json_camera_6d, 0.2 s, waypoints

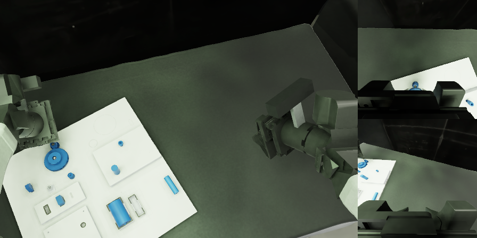R 196 34 671, -46 -27 84, 80 -54 26, 48. L -331 57 745, -11 2 99, 97 -23 11, 38. Camera 754, 0 -43 -90
{"right": {"position": [0.196, 0.034, 0.671], "rotation": [-0.385, -0.794, -0.471, 0.798, -0.543, 0.263], "gripper": 0.048}, "left": {"position": [-0.331, 0.057, 0.745], "rotation": [-0.234, -0.972, -0.002, 0.966, -0.233, 0.112], "gripper": 0.038}}

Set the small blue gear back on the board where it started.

{"right": {"position": [0.196, 0.035, 0.671], "rotation": [-0.385, -0.793, -0.471, 0.797, -0.543, 0.263], "gripper": 0.047}, "left": {"position": [-0.331, 0.062, 0.749], "rotation": [-0.237, -0.972, 0.013, 0.966, -0.234, 0.115], "gripper": 0.037}}
